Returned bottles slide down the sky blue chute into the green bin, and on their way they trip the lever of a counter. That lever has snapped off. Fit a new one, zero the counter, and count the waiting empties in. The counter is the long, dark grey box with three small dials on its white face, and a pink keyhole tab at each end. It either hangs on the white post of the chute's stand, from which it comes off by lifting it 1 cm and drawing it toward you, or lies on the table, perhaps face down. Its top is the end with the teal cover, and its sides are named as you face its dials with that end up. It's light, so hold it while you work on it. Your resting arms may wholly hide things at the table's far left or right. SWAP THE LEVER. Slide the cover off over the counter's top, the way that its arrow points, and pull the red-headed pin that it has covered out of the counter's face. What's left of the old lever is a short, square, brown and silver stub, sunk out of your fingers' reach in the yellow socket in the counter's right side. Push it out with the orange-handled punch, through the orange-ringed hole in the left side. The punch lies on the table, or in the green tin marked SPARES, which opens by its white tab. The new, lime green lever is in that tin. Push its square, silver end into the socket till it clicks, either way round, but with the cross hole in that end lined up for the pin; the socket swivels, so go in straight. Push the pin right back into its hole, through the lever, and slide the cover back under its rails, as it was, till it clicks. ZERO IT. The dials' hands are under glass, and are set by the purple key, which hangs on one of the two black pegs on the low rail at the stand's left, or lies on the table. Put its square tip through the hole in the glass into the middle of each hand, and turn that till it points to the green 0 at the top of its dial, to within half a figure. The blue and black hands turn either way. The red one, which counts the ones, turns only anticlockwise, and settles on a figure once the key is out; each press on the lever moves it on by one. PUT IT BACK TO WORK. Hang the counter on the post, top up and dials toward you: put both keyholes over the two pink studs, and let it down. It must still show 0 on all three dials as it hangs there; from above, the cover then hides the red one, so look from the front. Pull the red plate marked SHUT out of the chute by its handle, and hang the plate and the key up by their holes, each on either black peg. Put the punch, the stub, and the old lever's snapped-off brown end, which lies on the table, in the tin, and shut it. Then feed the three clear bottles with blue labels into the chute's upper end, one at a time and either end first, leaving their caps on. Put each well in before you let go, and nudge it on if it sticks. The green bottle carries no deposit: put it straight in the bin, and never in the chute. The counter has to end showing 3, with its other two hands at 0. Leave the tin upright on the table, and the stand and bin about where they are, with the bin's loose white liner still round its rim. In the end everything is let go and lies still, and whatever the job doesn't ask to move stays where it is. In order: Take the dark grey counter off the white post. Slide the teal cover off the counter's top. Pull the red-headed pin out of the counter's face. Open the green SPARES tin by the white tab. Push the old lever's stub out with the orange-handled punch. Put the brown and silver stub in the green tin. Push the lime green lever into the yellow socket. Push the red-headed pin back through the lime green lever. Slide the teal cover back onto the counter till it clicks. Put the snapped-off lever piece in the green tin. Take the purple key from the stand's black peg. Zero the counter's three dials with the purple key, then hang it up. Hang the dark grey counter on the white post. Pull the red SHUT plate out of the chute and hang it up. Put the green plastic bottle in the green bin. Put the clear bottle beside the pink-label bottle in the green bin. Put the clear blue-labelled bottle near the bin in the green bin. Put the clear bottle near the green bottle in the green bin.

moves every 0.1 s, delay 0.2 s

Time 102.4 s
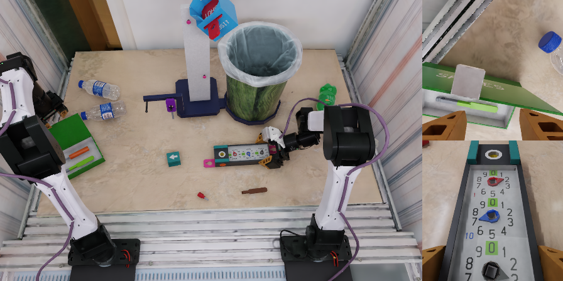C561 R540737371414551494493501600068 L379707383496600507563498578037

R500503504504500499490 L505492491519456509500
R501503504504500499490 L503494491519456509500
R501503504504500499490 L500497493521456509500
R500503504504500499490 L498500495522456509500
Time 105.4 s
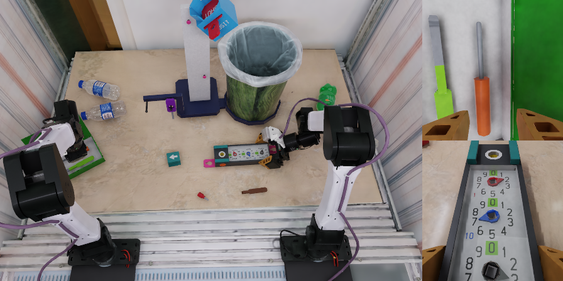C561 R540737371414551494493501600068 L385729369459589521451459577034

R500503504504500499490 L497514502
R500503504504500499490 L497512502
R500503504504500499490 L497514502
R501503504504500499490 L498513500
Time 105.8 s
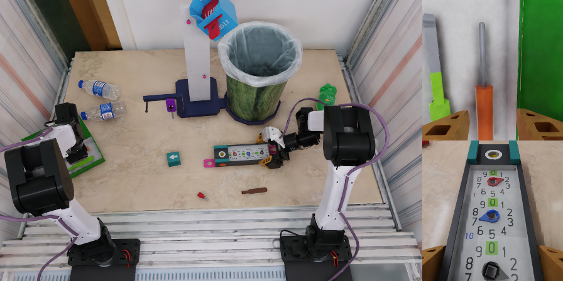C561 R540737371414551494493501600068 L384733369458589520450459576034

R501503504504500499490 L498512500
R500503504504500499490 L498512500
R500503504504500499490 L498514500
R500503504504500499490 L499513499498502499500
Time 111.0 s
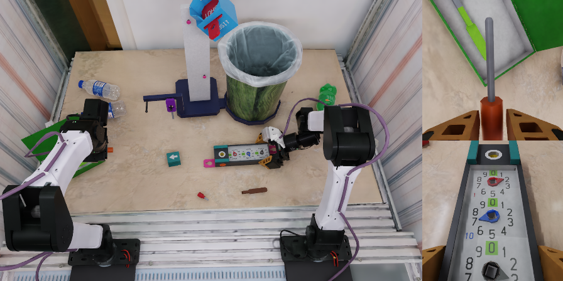C561 R540737371414551494493501600068 L414715361467590528499471596017

R500503504504500499490 L563495477490533503490
R500503504504500499490 L563494478491533503490
R500503504504500499490 L565493480491533503490
R500503504504500499490 L567498478490533503490
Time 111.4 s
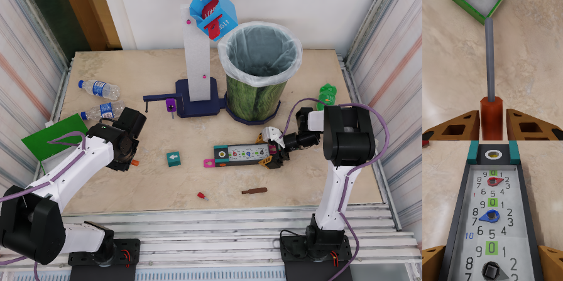C561 R540737371414551494493501600068 L436714354475592530537481591017

R501503504504500499490 L568504476489532504490
R500503504504500499490 L570510474488532504490
R500503504504500499490 L573513473488533504490
R500503504504500499490 L575519473488532503490
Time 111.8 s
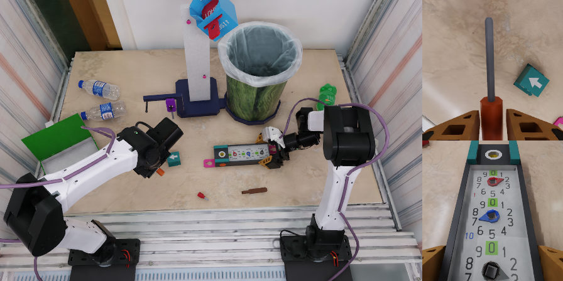C561 R540737371414551494493501600068 L458713349483593533569488571017

R500503504504500499490 L575523473488532503490
R500503504504500499490 L574529477489531502490
R500503504504500499490 L576532481490530501490
R500503504504500499490 L572535486491526499490
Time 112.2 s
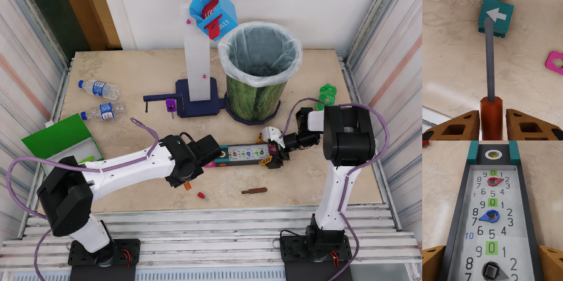C561 R540737371414551494493501600068 L481718342488595529590499543017

R500503504504500499490 L567536489492522497490
R501503504504500499490 L555532492493517496490
R501503504504500499490 L547528494493513495490
R500503504504500499490 L536523498494509495490
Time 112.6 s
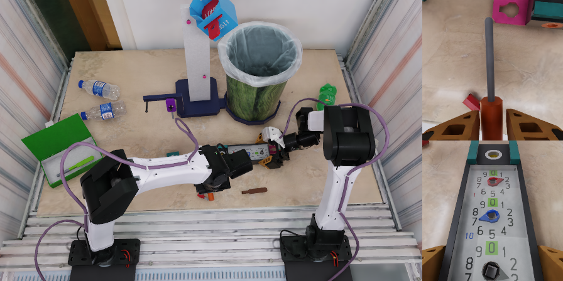C561 R540737371414551494493501600068 L501729338491596525598505518017

R500503504504500499490 L528520501495507496490
R500503504504500499490 L519518504496504496490
R500503504504500499490 L514516507496502497490
R500503504504500499490 L511513505496501497490
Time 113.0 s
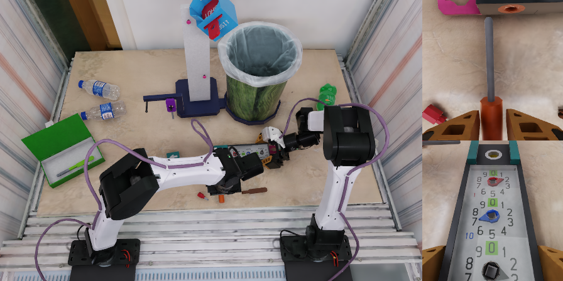C561 R540737371414551494493501600068 L508734339494597524600504508017

R500503504504500499490 L510510503496500497490
R500503504504500499490 L509508501496499496490
R500503504504500499490 L509507499496499496490
R500503504504500499490 L509507499496499497490
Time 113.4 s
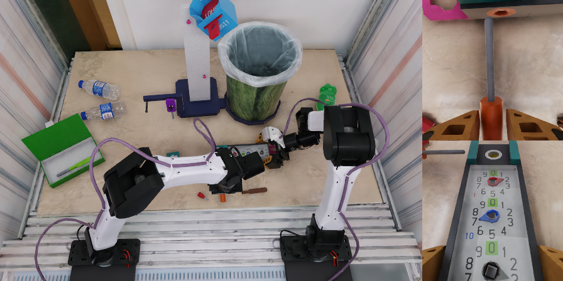C561 R540737371414551494493501600068 L510736340495597524600504506017

R500503504504500499490 L508507499496499497490
R500503504504500499490 L506507499497499498490
R500503504504500499490 L504505499498499498490
R501503504504500499490 L502502499
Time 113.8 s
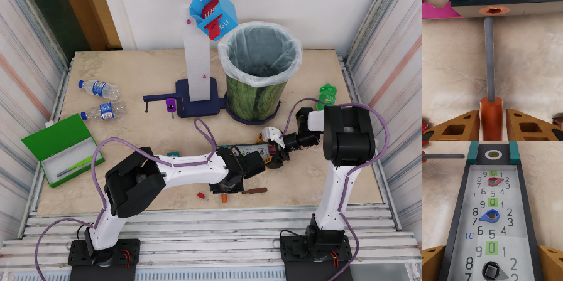C561 R540737371414551494493501600068 L511737340496598522600503506017

R501503504504500499490
R500503504504500499490
R500503504504500499490
R500503504504500499490
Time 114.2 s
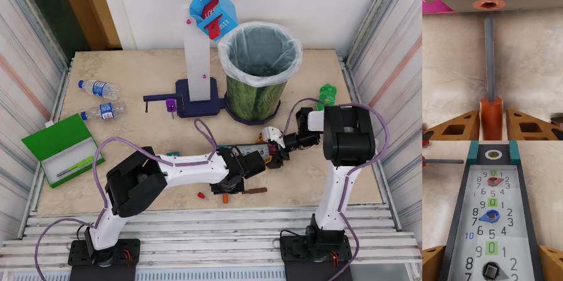C561 R540737371414551494493501600068 L512738340497598520600501506017

R500503504504500499490
R500503504504500499490 L499501502501499499490
R500503504504500499490 L500502504501499498490
R500503504504500499490 L500502505
R500503504504500499490 L498503504501499498490
R500503504504500499490 L497503502
R500503504504500499490 L496503501
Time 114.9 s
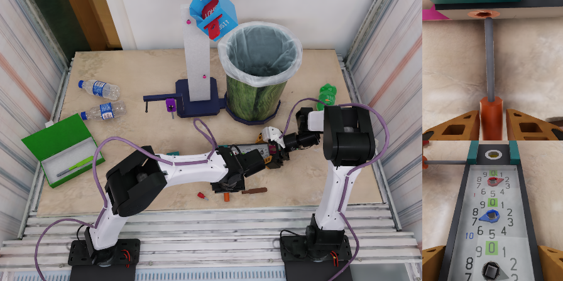C561 R540737371414551494493501600068 L513738342500598521600499507017

R500503504504500499490 L496502501
R501503504504500499490 L495502502
R501503504504500499490 L495502503
R500503504504500499490 L495502504
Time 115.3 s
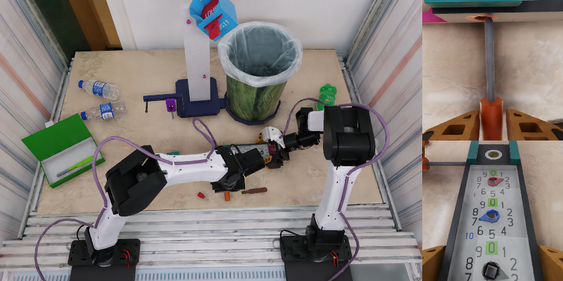C561 R540737371414551494493501600068 L513738342501598521600498507017

R500503504504500499490 L495502504
R500503504504500499490 L495502504
R500503504504500499490 L495502504
R500503504504500499490 L495502504
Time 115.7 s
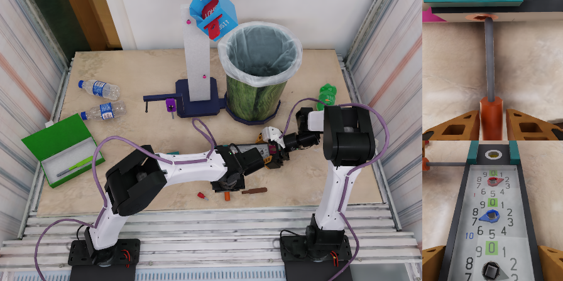C561 R540737371414551494493501600068 L513738342501598520600497508017

R500503504504500499490 L495502504
R500503503503500499490 L495501503
R500503503503500499490 L497500502
R500503503503500499490
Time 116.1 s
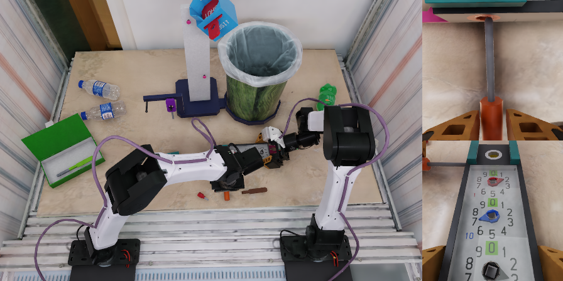C561 R540737371414551494493500600068 L512739343501598520600497508017

R501503503503500499490
R501503503503500499490
R501503503503500499490
R500503502503500499490
R500503502503500499490
R500503502503500499490 L500499498
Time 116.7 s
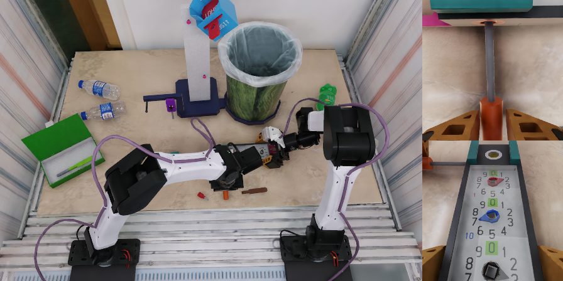C561 R540737371414551494493500600068 L512739343500598521600498508017

R500503502503500498490 L501499497
R501503502503500498490 L500499498
R501503503503500498490 L500499498
R501503503503500498490 L500499502
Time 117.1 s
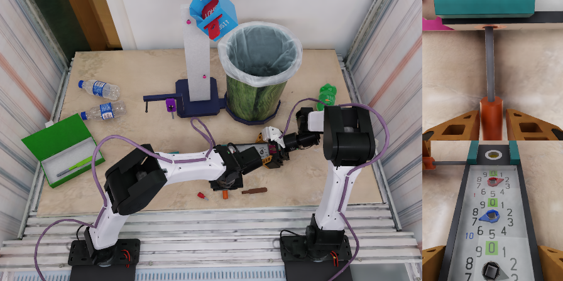C561 R540737371414551494494500600068 L511739344500597522600498508017

R501503503503500498490 L500499505
R501503503503500498490 L501499508
R501503503503500498490 L501499511
R501503503503500498490 L502499514
R501503503503500498490 L502499516
R502503503503500498490 L503499517
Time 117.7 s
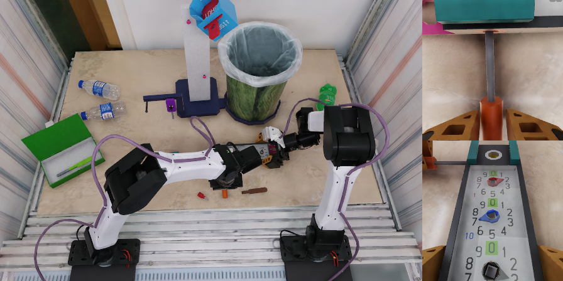C561 R540737371414551494494500600068 L511739345500597522600499507017

R502503503503500498490 L503500518
R501503503503499498490 L503500518
R501503502503499498490 L502500516
R501503502503499498490 L502500515
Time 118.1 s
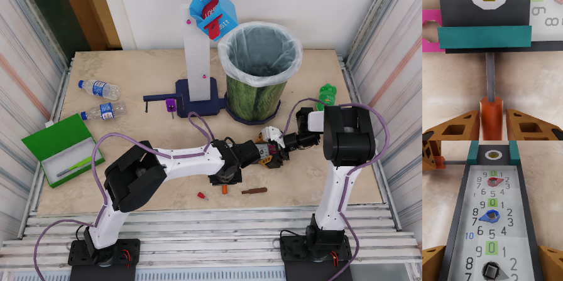C561 R540737371414551495494500600068 L511739348501598522600498507017

R502503502503499498490 L502501518
R501503501503499498490 L502501520
R501503501503499498490 L503501519
R501502501503499499490 L503500514
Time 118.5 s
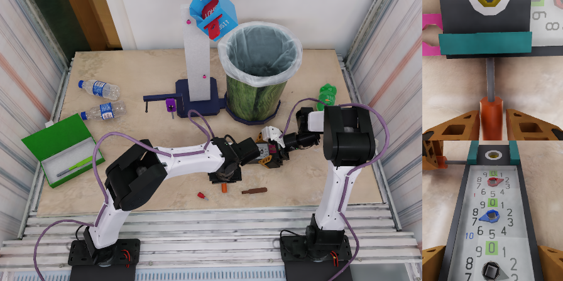C561 R540737372414551495494500600068 L511739350501598521600498506017

R501502502 L503501510
R501502501 L503501509
R501502501 L503501509
R501502501 L503501509
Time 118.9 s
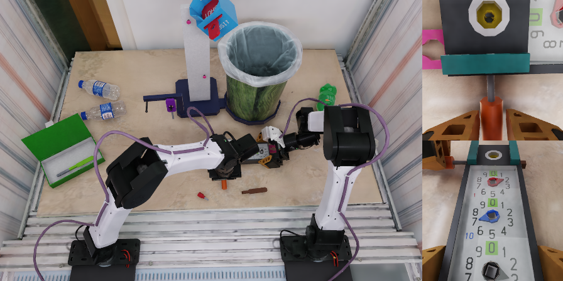C561 R540737372414551495494500600068 L511739352501598521600498506017

R501502501 L502501506
R501502501 L501500502
R501502501
R500502501 L501500499
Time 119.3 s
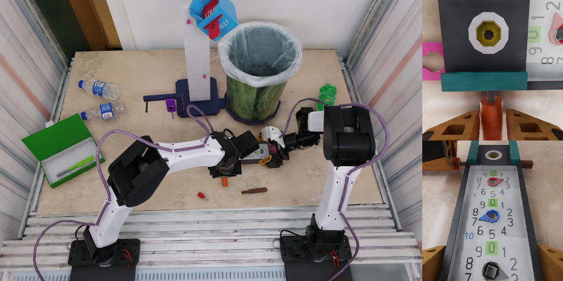C561 R540737372414551495494500600068 L511739354501598522600497508017

R500502501 L501500499
R500502501
R501502501
R501502501
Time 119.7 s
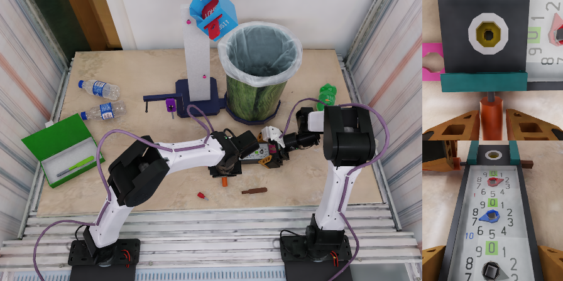C561 R540737372414551495494500600068 L511739354501598522600498508017

R501502501
R501502501
R501502501
R501502501 L501500501
R500502501 L501500502
R500502501 L501500503
R501502501 L501500504
R501502501 L501500504
R501502501 L501500504
R501502501 L501500503
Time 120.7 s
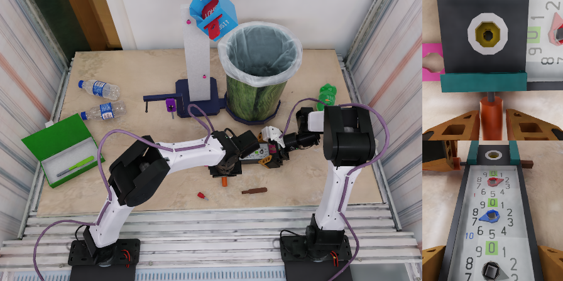C561 R540737372414551495494500600068 L511739354500598521600499507017

R501502501 L501500503
R501502501 L501500503
R500502501 L501500503
R500502501 L500500503
R501502501 L500500502
R501502501
R501502501
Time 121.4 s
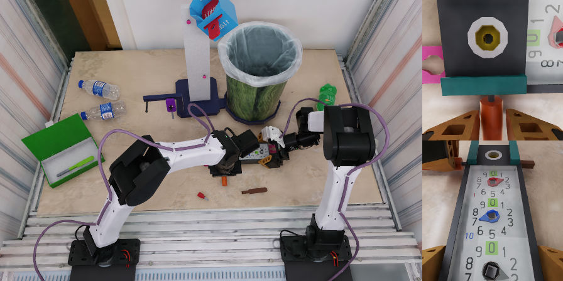C561 R540737372414551495494500600068 L511739355500598521600499507017

R500502501
R501502501
R501502501
R501502501
R500502501 L501501492
R501502501 L501500484
R501502501 L501500476
R501502501 L500500471
R500502501 L501499464
R501502501 L501498459
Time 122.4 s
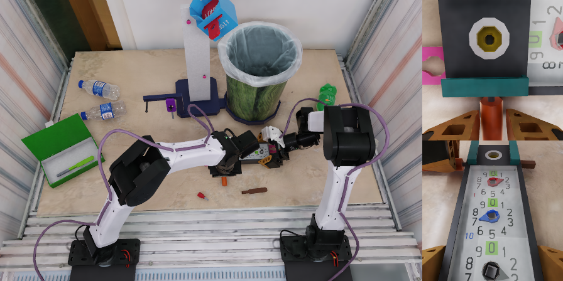C561 R540737372414551495494500600068 L511739355499597523600499508017

R501502501 L502497457496500499490
R501502501 L501497457496500499490
R500502501 L500490461496500499490
R501502501 L499484463496500499490
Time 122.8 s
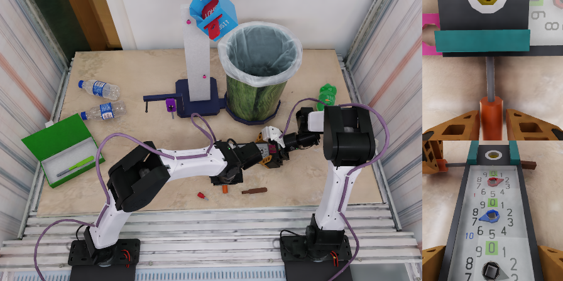C561 R540737372414551495494500600068 L511740348498597526600500508017

R501502501 L486474468495495499490
R501502501 L473465473496489498490
R500502501 L448453480496481500490
R501502501 L430448485497476502490
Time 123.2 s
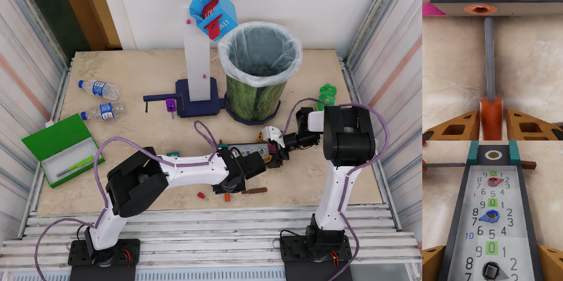C561 R540737372414551495494500600068 L513738341500597524600498509017

R501502501 L417452495497472502490
R501502501 L410459502497470503490
R500502501 L407470507497468504490
R500502501 L407477508497467504490
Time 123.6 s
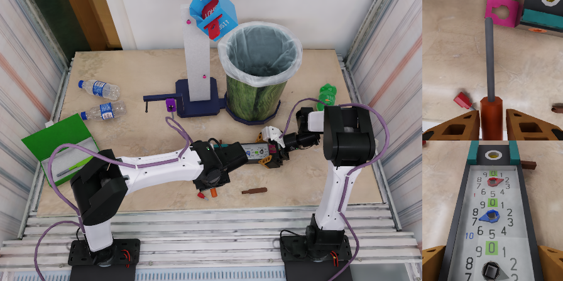C561 R540737372414551495494500600068 L497722341500597525595493529017

R501502501 L405484508497465505490
R501502501 L405487507497464505490
R501502501 L406492507497463505490
R500502501 L407496506496463505490
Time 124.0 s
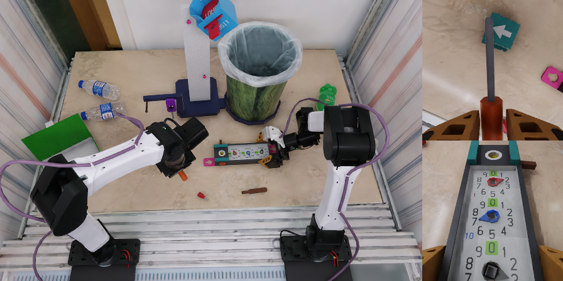C561 R540737372414551495494500600068 L471715349493597523579492561017

R500502501 L409500504496463504490
R501502501 L411502503497464504490
R501502501 L414505502498465503490
R501502501 L417507504500465502490
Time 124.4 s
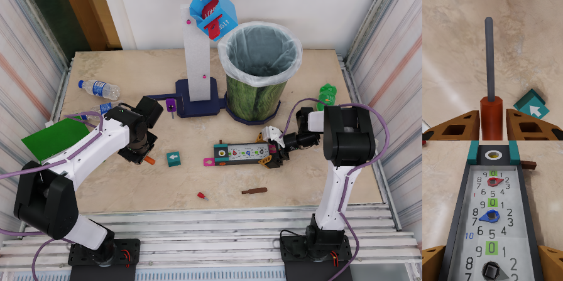C561 R540737372414551495494500600068 L443714358484597517547493588017

R500502501 L419511509502466501490
R501502501 L422516514504467501490
R501502501 L428520518505470501490
R501502501 L433519522507472501490
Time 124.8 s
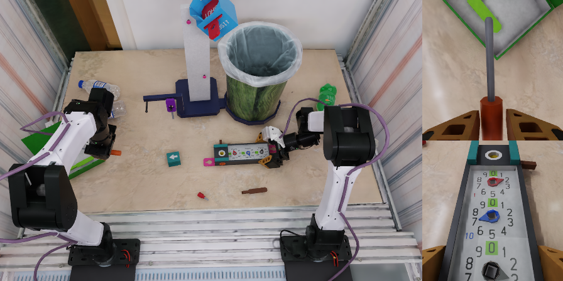C561 R540737372414551495494500600068 L415716361478597509509493599017

R500502501 L444515522508476501490
R500502501 L453513521508479501490
R501502501 L467509517507484501490
R501502501 L477507514506487500490
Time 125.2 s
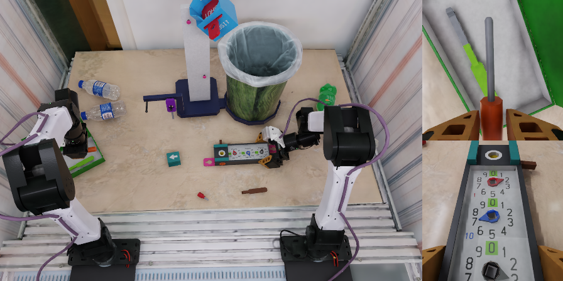C561 R540737372414551495494500600068 L393724366476597505479490597017

R501502501 L488502510505492500490
R500502501 L495498507504495500490
R500502501 L500497504503497500490
R501502501 L501497503502497500490
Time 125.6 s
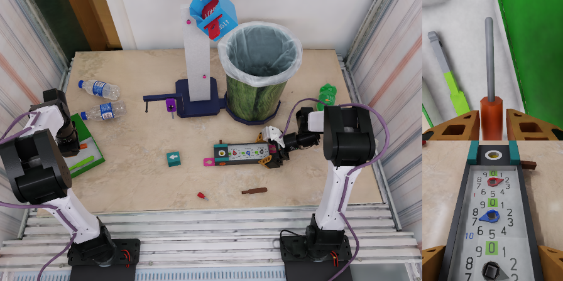C561 R540737372414551495494500600068 L385728369475597505469487594017

R501502501 L501497502502497499490
R501502501 L501497502502497499490
R500502501 L502497501
R501502501 L502498501
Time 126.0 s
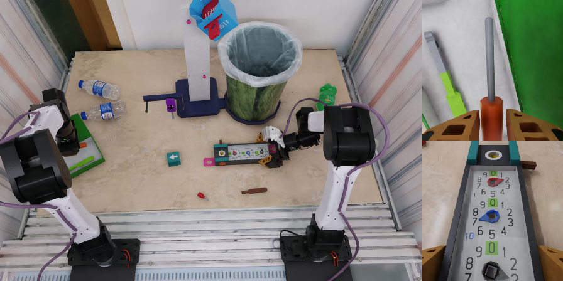C561 R540737372414551495494500600068 L385727369474596506467485593017

R501502501 L502498500
R501502501 L501498500
R500502501 L501498500
R500502501 L501498500
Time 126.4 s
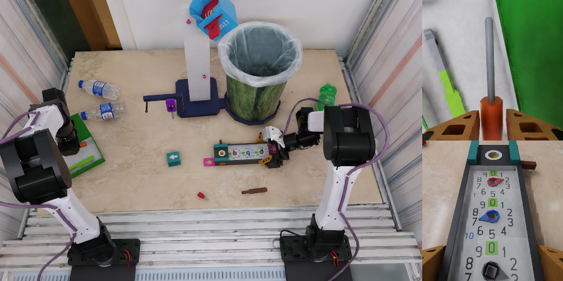C561 R540737372414551495494500600068 L385727370475597507465485593017

R501502501
R501502501
R501502501
R500502501 L500498501
R500502501
R501502501
R501502501
R501502501
R500502501 L500505500
R501502501 L500510499
R501502501 L501516499
R501502501 L501522497
R500502501 L502522494497501499490
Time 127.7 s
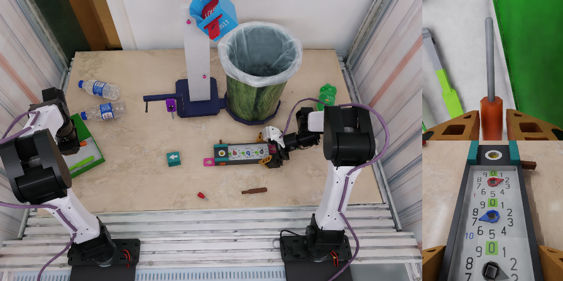C561 R540737372414551495494500600068 L384727371475596508465483592017

R500502501 L502525492496501499490
R501502501 L503526493496501499490
R501502501 L503529492495501499490
R501502501 L503527491495500498490
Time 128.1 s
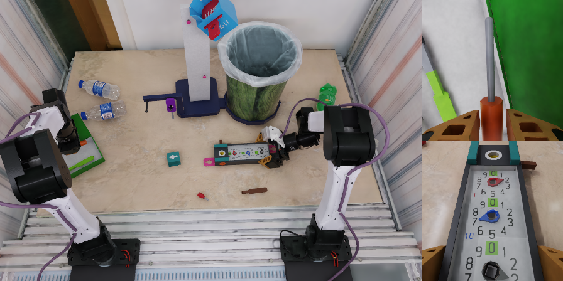C561 R540737372414551495494500600068 L384728372474596511466480592017

R500502501 L503527491495500498490
R500502501 L503527490495500498490
R501502501 L504529490494501498490
R501502501 L504528489494501498490
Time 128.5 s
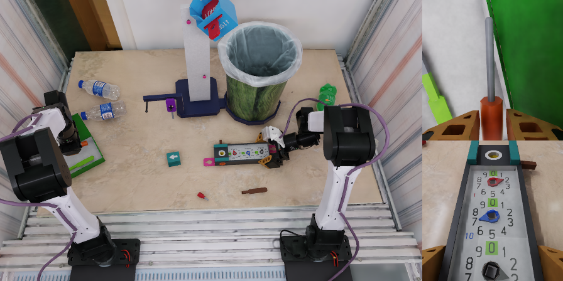C561 R540737372414551495494500600068 L384731372474596511466480592017

R501502501 L504525490495501498490
R500502501 L504521489495500499490
R501502501 L504520490495501498490
R501502501 L504519489494501498490
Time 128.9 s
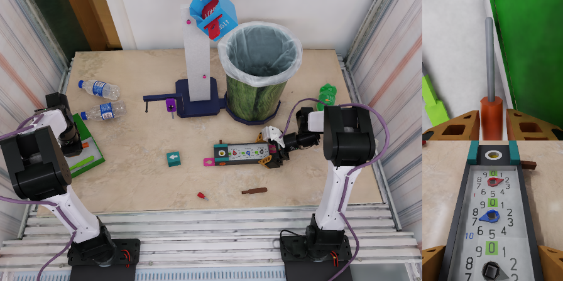C561 R540737372414551495494500600068 L384733372474596511466480592017

R501502501 L503519489494500498490
R500502501 L504517490495501499490
R500502501 L503511493497501499490
R500502501 L501504497
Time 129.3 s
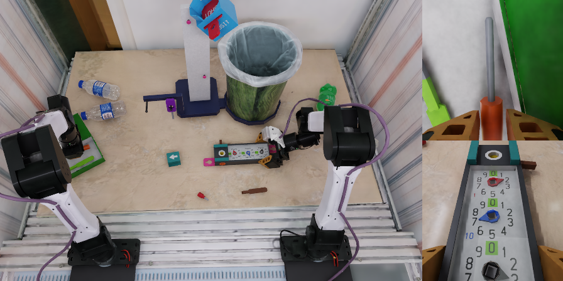C561 R540737372414551495494500600068 L384736371475596509465483592017

R501502501 L499500501
R501502501
R501502501
R501502501
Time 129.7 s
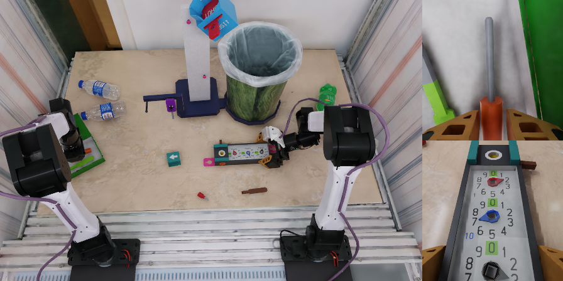C561 R540737372414551495494500600068 L385738369475597507465484592017

R501502501
R501502501 L500499500500500500514
R500502501 L500499501500500500511
R500502501 L500499500500500500508
R500502501
